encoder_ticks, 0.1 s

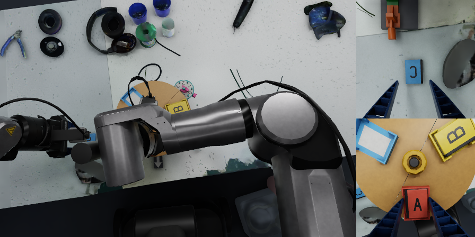R joints -85 -26 78 -100 -70 88 25, 303 24 163, 12 -5 -99, -33 -95 1, 47. L joints -51 68 -72 -86 -81 -50 -16, 345 263 52, -1 -33 -94, -100 5 -1, 57. Camera 241 -57 859, 17 -2 -99, -11 -99 0
1081,1755,2940,908,1256,3046,2328,47,1470,2820,1230,1071,1129,1476,1862,57

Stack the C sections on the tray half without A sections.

1069,1751,2928,895,1240,3060,2334,46,1470,2820,1230,1071,1129,1476,1862,57
